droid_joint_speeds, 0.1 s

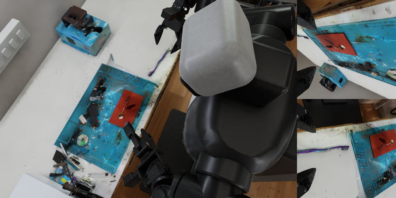R joints 27 -44 -21 -120 9 20 82, 297 -338 80, 13 50 -86, 97 -26 -1, 79. L joints 21 62 -47 -143 144 -32 0, 266 57 90, 65 -58 -50, 66 10 74, 79. Camera 125 238 959, 15 -33 -93, -92 -40 0

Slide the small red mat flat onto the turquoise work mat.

done
